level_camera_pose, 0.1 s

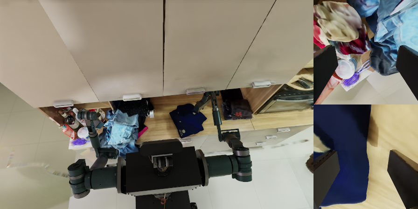R 353 1355 726, 0 100 1, 76 0 65, 52. L -447 1115 520, -2 95 32, 79 21 -58, 63. Camera 1393, -2 86 50, 100 2 0
R588839432500600501576500565052 L388779380498595532579521442063

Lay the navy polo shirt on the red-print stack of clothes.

R588839431500600501576499565052 L389779380498595532579521442063
